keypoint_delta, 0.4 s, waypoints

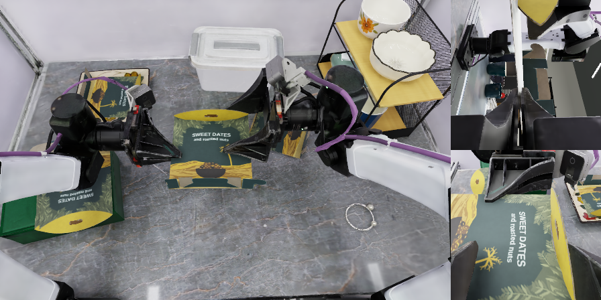R 7 470 311, -100 -2 -2, -2 2 100, 84. L -97 498 274, 100 0 0, 0 -100 2, 2. Camera 707, 0 87 49, 100 1 0

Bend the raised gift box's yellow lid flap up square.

R503489506500498497500500506 L500500500500504500500495500
